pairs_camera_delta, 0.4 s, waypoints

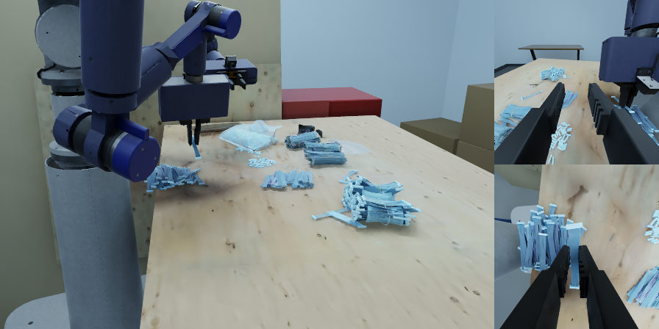R -124 -59 980, -9 82 57, 94 -12 31, 8. L -24 -199 1058, 30 48 -82, -95 11 -29, 23. Camera 365, 0 -94 -33

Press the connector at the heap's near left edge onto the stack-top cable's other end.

R: position x=-15 y=+13 z=+4 rotation rx=-7.9 ry=+0.3 rz=-2.6 grip=-5 | L: position x=+0 y=+0 z=+0 rotation rx=+0.0 ry=+0.0 rz=+0.0
